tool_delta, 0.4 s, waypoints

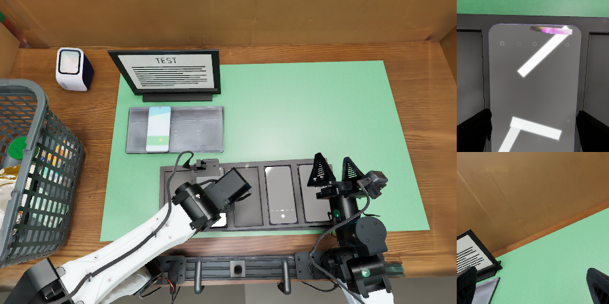R 257 598 188, -7 0 100, 88 48 6, 95. L -47 701 122, -2 94 33, 100 1 6, 75. Camera 791, 0 94 33, 100 0 0

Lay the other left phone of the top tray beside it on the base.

R500500500 L655453538499500503489
